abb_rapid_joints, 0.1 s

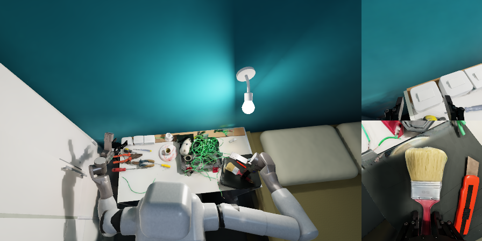R joints 85 103 -105 -112 14 44 66, 227 -459 72, -7 7 -99, 76 -64 -10, 28. L joints 7 20 -20 -116 3 55 -41, 474 346 135, 79 -20 -58, -25 -97 -1, 70. Camera 8 -46 1265, 47 -2 -88, -4 -100 0
T_ROB_R: MoveAbsJ [84.6,103.3,-105.1,-111.9,14.5,44.1,66.0], vmax, fine, tool0;
T_ROB_R: g_MoveTo 27.5;
T_ROB_L: MoveAbsJ [6.8,19.9,-20.4,-116.3,3.2,54.7,-41.4], vmax, fine, tool0;
T_ROB_L: g_MoveTo 70.2;

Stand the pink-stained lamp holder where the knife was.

T_ROB_R: MoveAbsJ [84.5,103.5,-104.9,-112.2,14.4,44.4,66.2], vmax, fine, tool0;
T_ROB_R: g_MoveTo 29.1;
